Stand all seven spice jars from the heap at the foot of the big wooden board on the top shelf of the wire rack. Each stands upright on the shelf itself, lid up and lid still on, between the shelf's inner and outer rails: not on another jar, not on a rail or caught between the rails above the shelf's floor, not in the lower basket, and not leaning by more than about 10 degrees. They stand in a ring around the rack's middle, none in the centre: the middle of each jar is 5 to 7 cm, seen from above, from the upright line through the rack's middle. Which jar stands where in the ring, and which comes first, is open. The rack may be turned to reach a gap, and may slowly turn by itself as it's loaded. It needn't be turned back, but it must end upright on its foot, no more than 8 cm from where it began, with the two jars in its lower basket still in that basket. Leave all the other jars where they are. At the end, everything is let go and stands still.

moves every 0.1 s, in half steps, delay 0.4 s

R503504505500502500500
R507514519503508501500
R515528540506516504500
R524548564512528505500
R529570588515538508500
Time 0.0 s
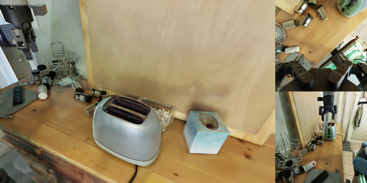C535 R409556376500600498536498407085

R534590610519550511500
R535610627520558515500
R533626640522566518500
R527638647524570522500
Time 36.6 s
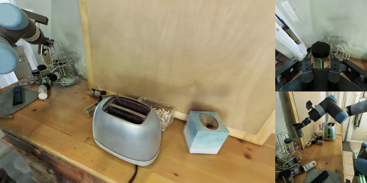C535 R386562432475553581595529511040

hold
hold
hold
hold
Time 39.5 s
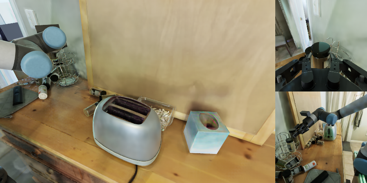C535 R388572441446541574581500559040

R504536500500494500490
R504526500500494500514
R504518500500494500511
R503512501500494500511
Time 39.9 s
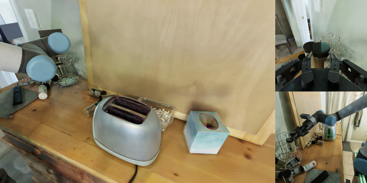C535 R389577441444541572579499561040

R503506501500494500511
R511498495500494500509
R518492487500494500500
R523486480500494500500
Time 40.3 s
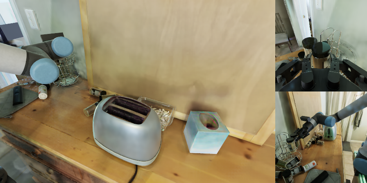C535 R389580441442541571577499563041

R528482475500494500500
R529478473500494500500
R531478472500494500500
R531478472494498496500
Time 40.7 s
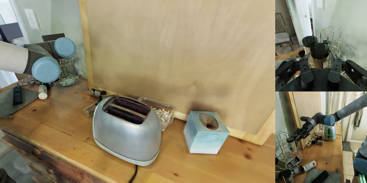C535 R391581440441541569576499565051

R533478471486502494500
R531478472474512488500
R531478472465518484500
R526474476457524481500
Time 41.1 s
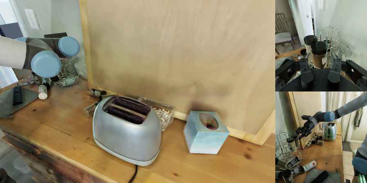C535 R394579437439541568574500567051

R523470480454528478500
R518464487451532477500
R514460491450532475500
R509456496450532475500
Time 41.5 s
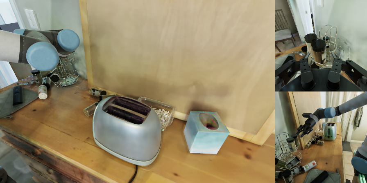C535 R397577434442549565576503565051

R505452497452532474500
R504450498452532474500
R504450498452532474500
R504450498453532476500
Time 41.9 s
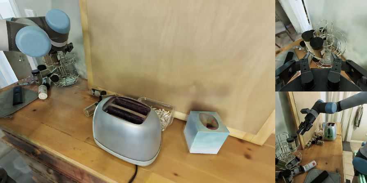C535 R399574432455567559584508554051

R504450498453532476500
R502452499451532477500
R502452499451532477500
R500462500463526483500
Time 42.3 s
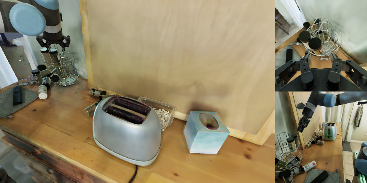C535 R400568431471583547591509539051

R500474500476518487500
R500484500487510491500
R498492501493506495500
R498494501
